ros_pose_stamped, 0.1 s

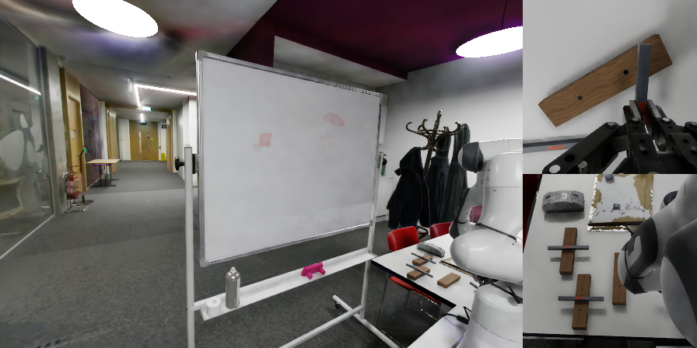R 444 120 67, 1 0 -100, -85 53 -1, 11. Camera -859 -121 665, 49 86 -13, 87 -49 4
pose: {position: {x: 0.4436, y: 0.1196, z: 0.0673}, orientation: {x: -0.487, y: 0.874, z: -0.003, w: 0.004}}
gripper: {position: 0.0106}

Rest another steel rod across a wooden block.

pose: {position: {x: 0.4636, y: 0.0965, z: 0.0613}, orientation: {x: -0.647, y: 0.762, z: 0.000, w: -0.002}}
gripper: {position: 0.0000}
